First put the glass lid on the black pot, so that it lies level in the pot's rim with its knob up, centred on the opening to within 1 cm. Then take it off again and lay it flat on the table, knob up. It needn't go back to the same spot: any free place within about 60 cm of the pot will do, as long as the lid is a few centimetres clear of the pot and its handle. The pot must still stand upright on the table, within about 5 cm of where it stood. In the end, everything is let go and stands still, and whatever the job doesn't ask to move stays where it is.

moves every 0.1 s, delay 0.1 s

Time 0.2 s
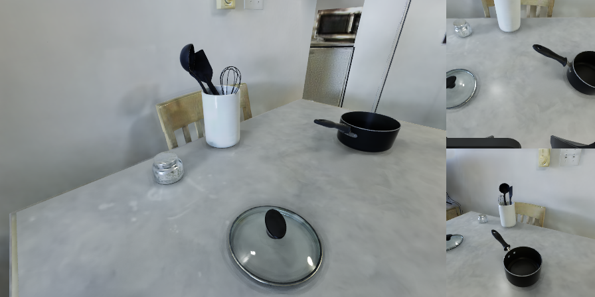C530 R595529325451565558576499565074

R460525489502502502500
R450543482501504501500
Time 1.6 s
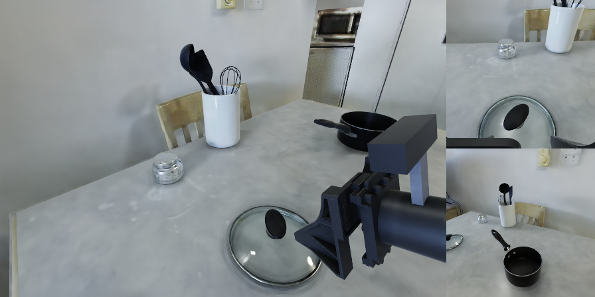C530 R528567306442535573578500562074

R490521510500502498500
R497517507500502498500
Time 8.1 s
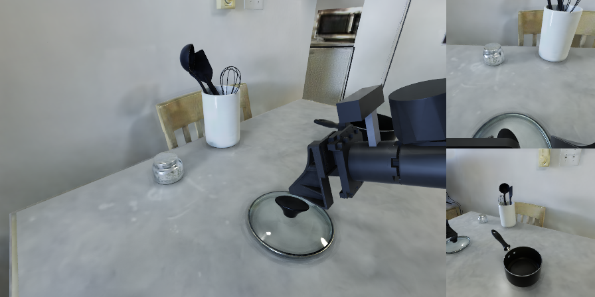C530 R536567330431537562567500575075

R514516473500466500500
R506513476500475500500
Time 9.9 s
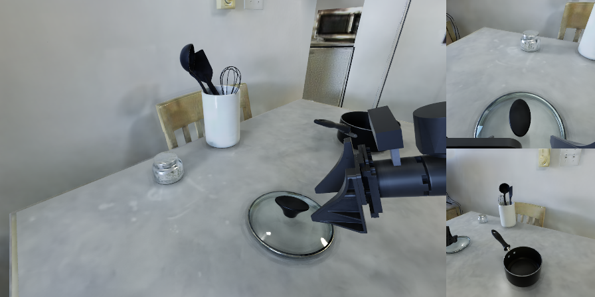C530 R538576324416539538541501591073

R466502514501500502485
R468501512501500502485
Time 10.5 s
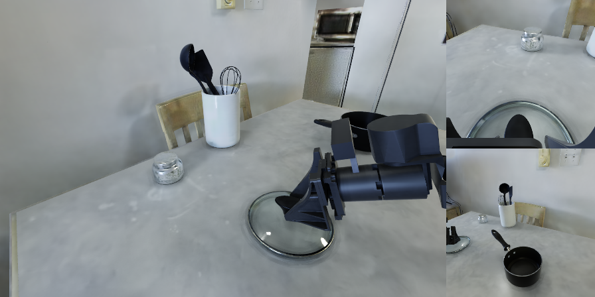C530 R528581328416538537541501591059

R488496503
R489493503
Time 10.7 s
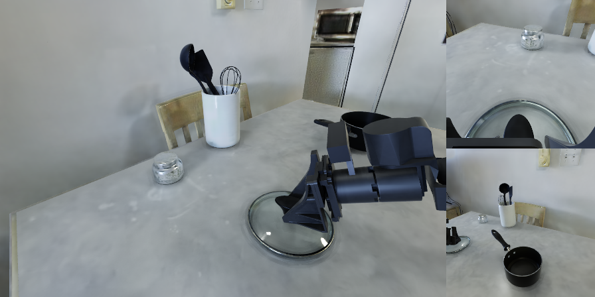C530 R528582328416539537541501591059

R490493502
R491493503
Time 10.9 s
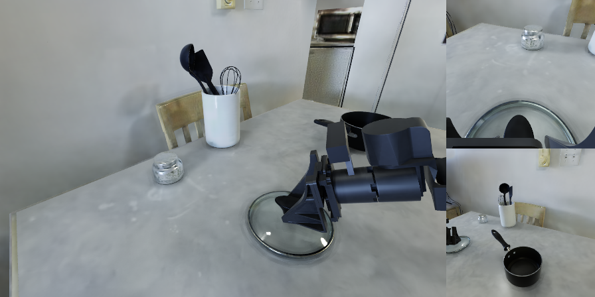C530 R528582328416539537541501591059

R491493502
R491493502
R493494502
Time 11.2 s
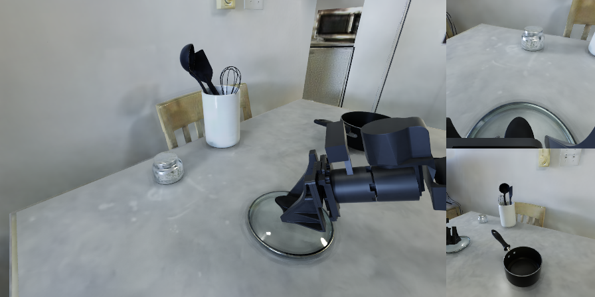C530 R526581329415537537540500592059

R496497501
hold
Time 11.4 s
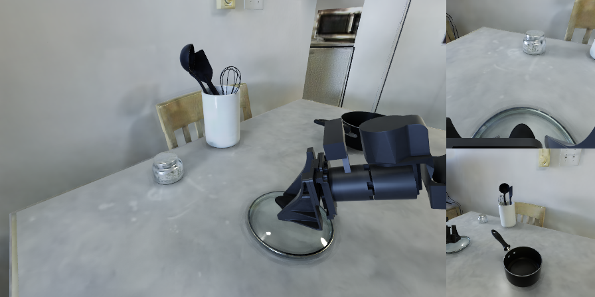C530 R525580329415536537540500592059

hold
hold
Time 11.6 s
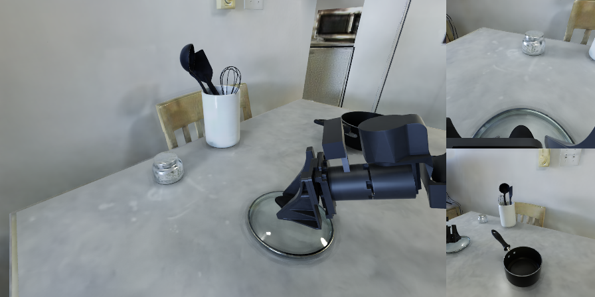C530 R525580329415537538540500591059

hold
hold
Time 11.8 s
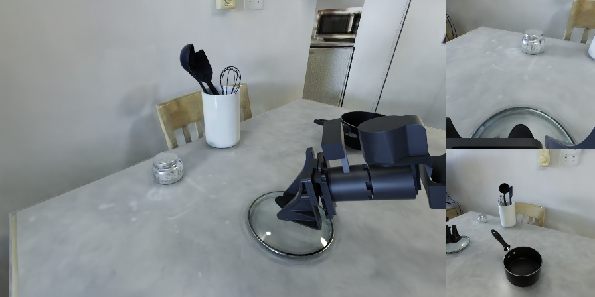C530 R525580329415537538541500591059

hold
R499499500500500500460
R500499500500500500460
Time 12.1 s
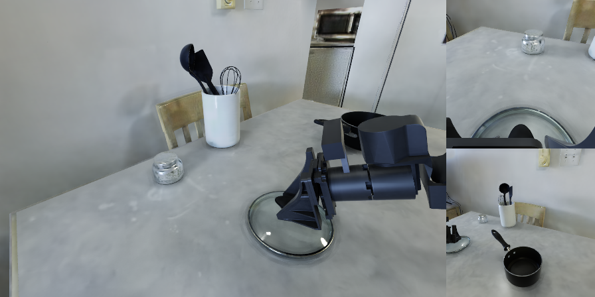C530 R525580329415537538541500591038

R500499500500500500460
R500499501500500500468
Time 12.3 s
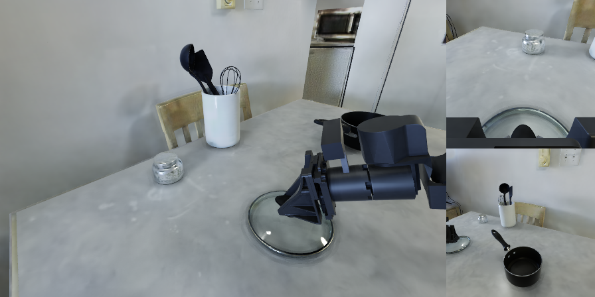C530 R525580329415537538541500591032

R500499501500500500469
R500499501500500500469
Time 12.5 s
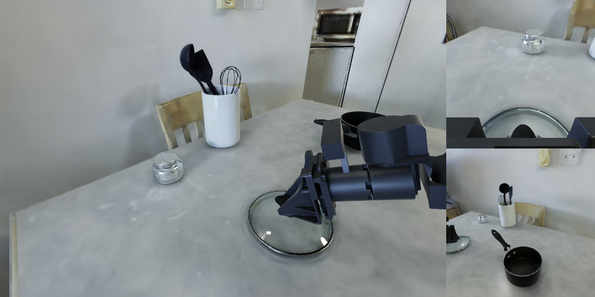C530 R525580329415537538541500591032

R499493501501500501490
R498488502
R497470503501500503490
R496453504502500504490
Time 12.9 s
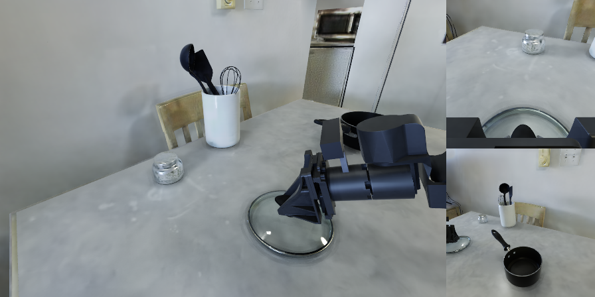C530 R525580329416538537541501591032

R504436510502503504490
R512419516503505505490
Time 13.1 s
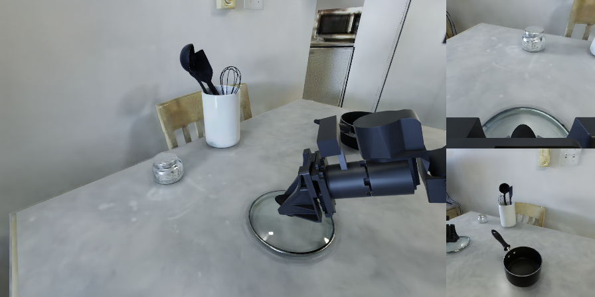C530 R526579328418544536541501591032

R518409527505508508490
R522402539507510511490
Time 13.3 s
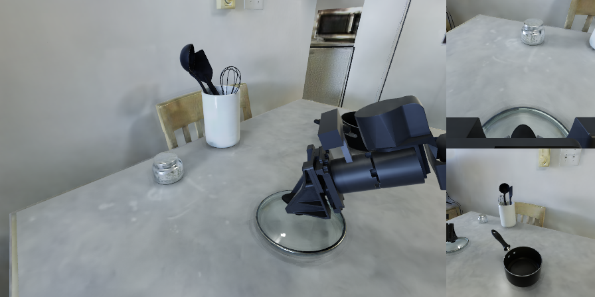C530 R531572330421548538544502590032

R519413539508509511490
R515428530508506510490
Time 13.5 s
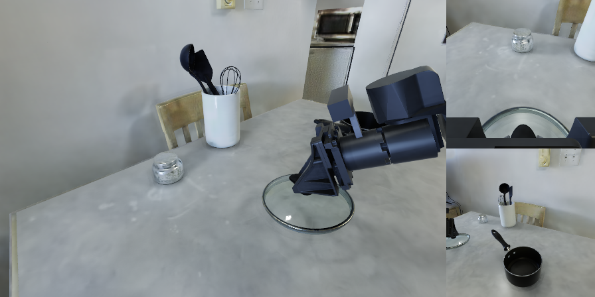C530 R534565336422546542548501588032

R507447516506503509490
R502459506505500507490
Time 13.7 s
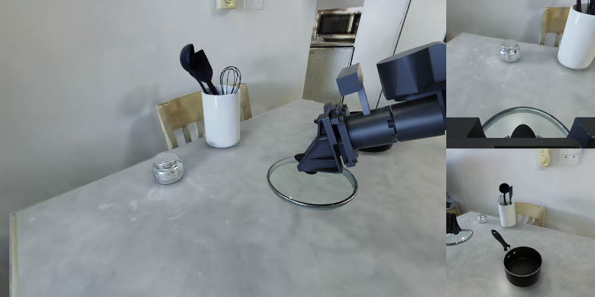C530 R536561339423544545551501586032

R499462503505500507490
R498460504506500508490
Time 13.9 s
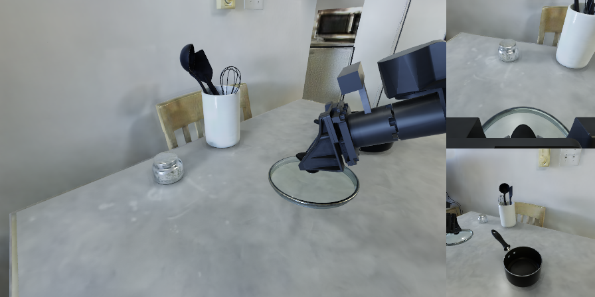C530 R536562339423545545551501586032

R498460504506500508490
R498460504506500508490
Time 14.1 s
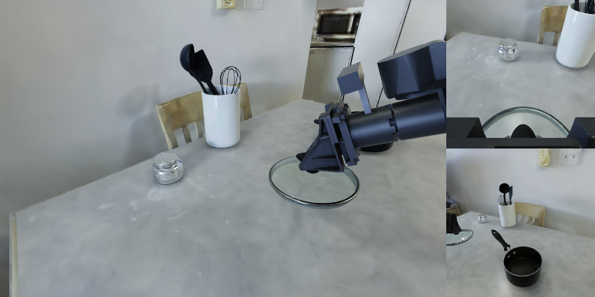C530 R536561339423545545551501586032

R498462504505500507490
R498469503504500506490
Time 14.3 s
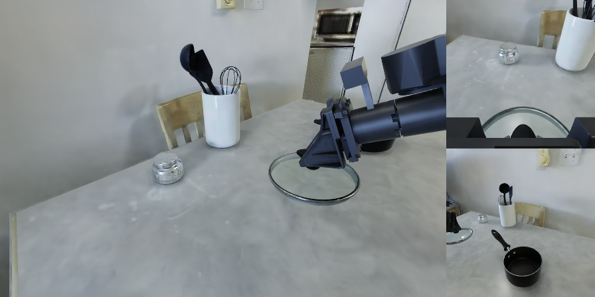C530 R536556339422541546551500586032

R498482503503500504490
R499495502
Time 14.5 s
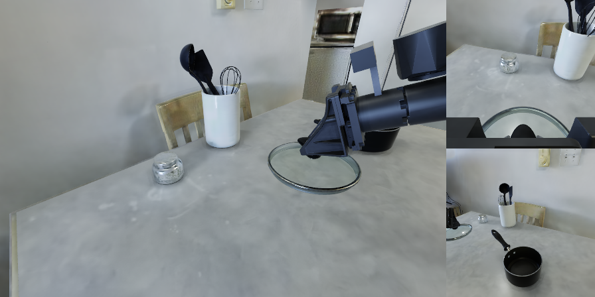C530 R535551339420537547551500586032

R501503501
R501504501
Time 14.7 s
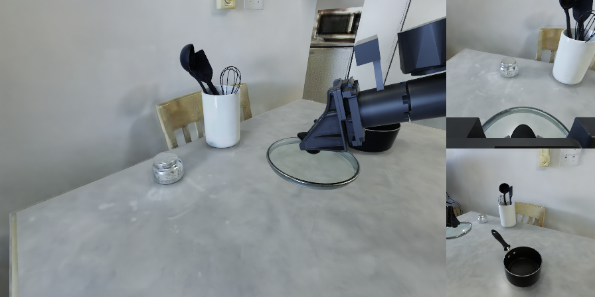C530 R535550340420536548551500586032

R500505500
R500504499
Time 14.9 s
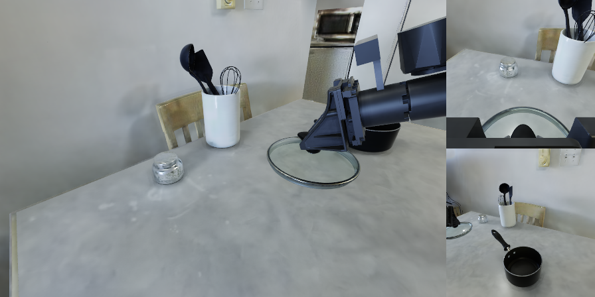C530 R535550340420536548551500586032

R500504499
R500504499
R500504499
R500504499
R500504499
R500504499
R503499504
R506495509499501499490
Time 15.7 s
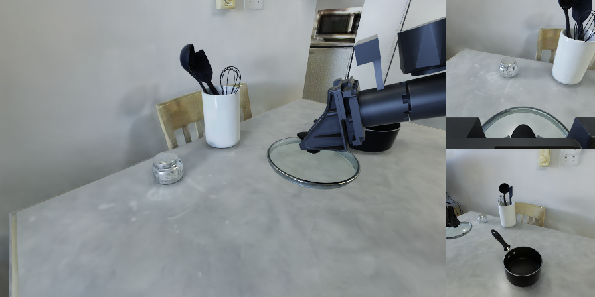C530 R536551340420537547551500586032

R516484525500505500490
R524470540502508502490
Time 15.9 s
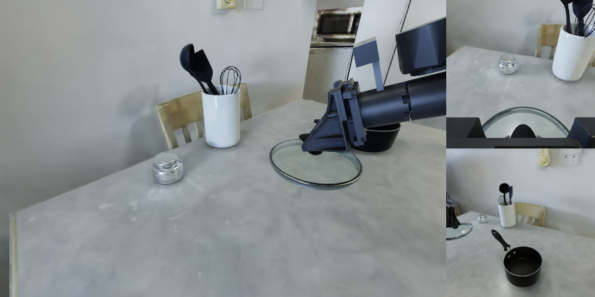C530 R538551342421540547552501585032

R536463555503512503490
R545460562504515503490
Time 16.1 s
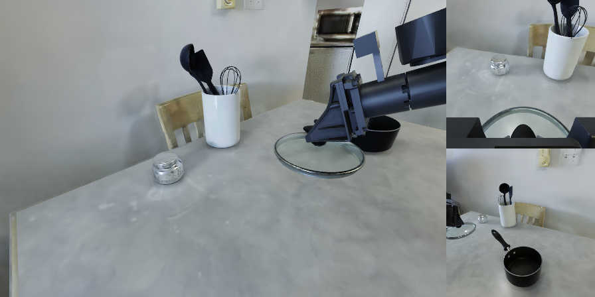C530 R543548351425540552558501582032

R550462563505518503490
R552465562505519504490
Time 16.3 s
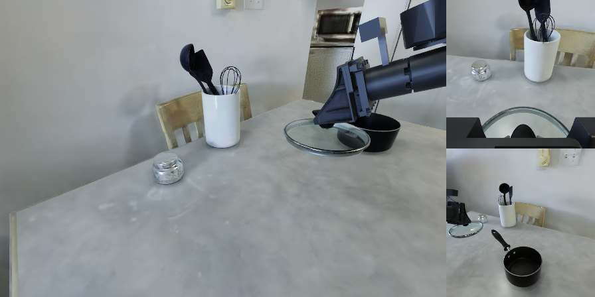C530 R552543362430539560565501576032

R555470560505521503490
R559475560504522503490
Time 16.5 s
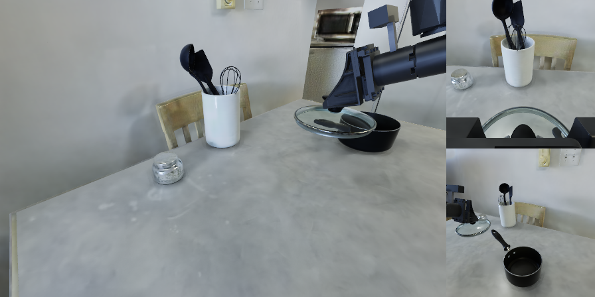C530 R563538375437535569574500567032

R563483560503524502490
R565491560502524502490
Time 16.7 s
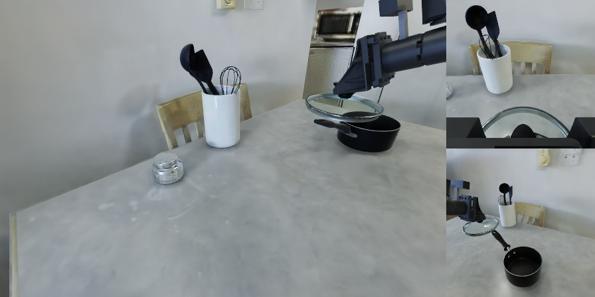C530 R570534382443532575580500560032

R565502558501524502490
R566514557499523501490
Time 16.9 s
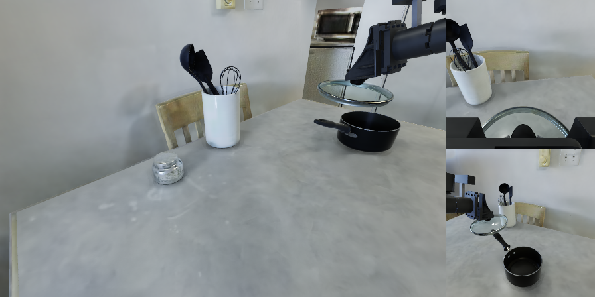C530 R582530392452529583586500550032

R566527554498521501490
R565531552498519501490
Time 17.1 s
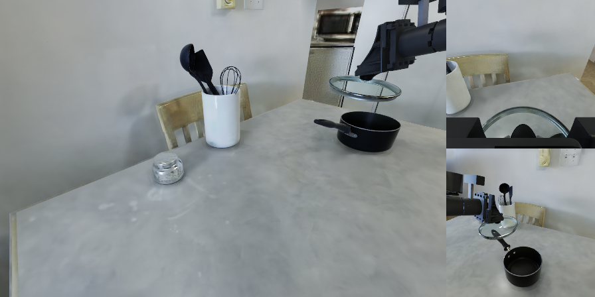C530 R596534403464530588592501538032

R554540543499515501490
R542545534499511501490
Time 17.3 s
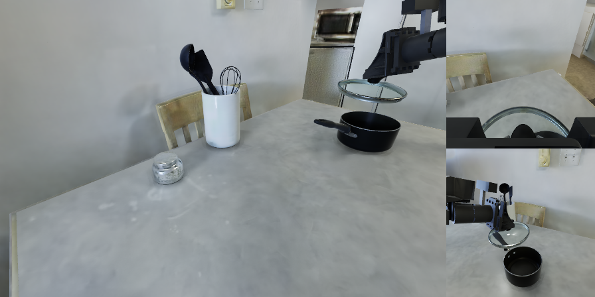C530 R604537409470529591595501532032

R524548520498506501490
R511551510497503500490
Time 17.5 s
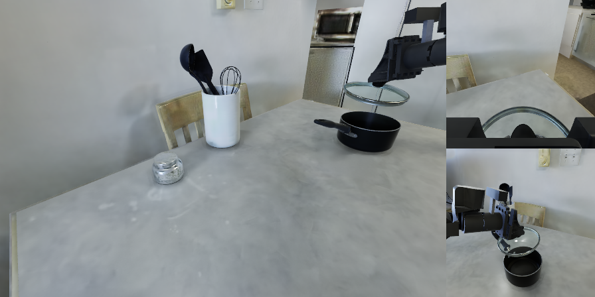C530 R610541414473527593596501527032

R504548502496501500490
R501547497494501499490
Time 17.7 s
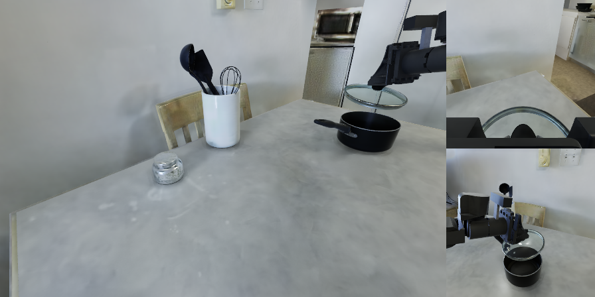C530 R610544416474524593596501527032

R501542495493501499490
R501535496494501499490
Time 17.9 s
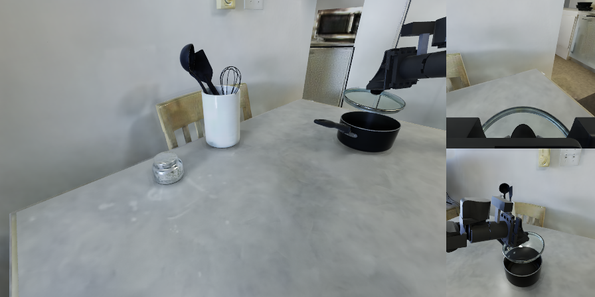C530 R610547415474526593596501527032

R501529496495501500490
R501528496495501500490
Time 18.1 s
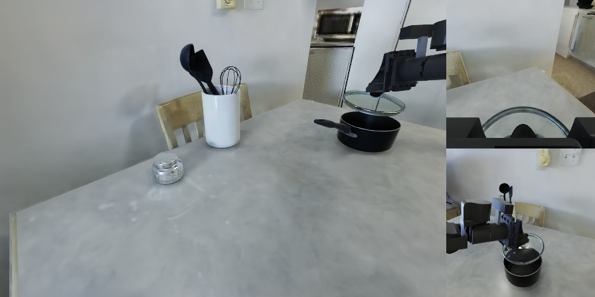C530 R610547415474526593596501527032

R501529496495501500490
R502529496495501500490
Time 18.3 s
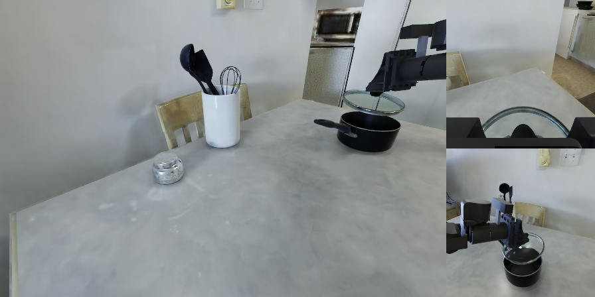C530 R610548415474526593596501527032

R501527496495501499490
R501519498496500499490
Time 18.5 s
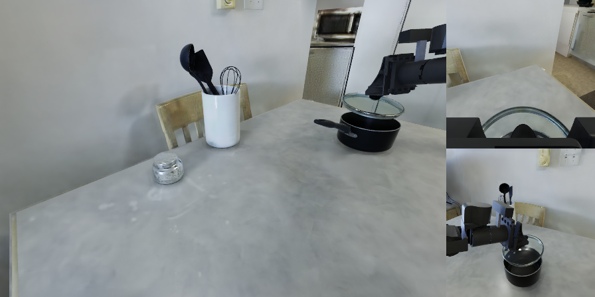C530 R610553415474529592596501527032

R501507499
R501497500
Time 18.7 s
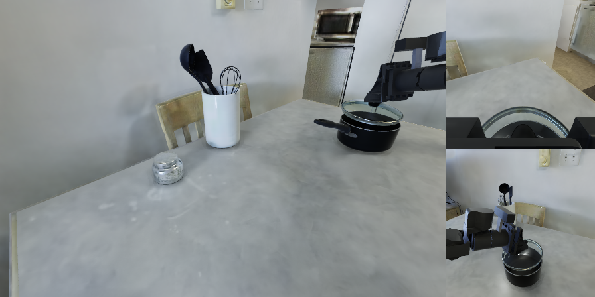C530 R610555414474531592596501527032

R501495500
R500495500
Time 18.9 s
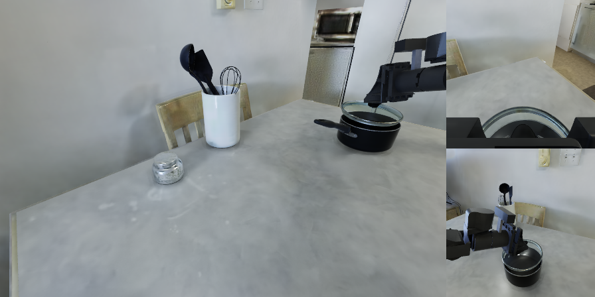C530 R610555414474531592596501526032

R500495500
R500495500
R501495500
R500495500
R500496500
R500496500
R500496500
R503497501
R505499501501501500490
R504501501
R503503500
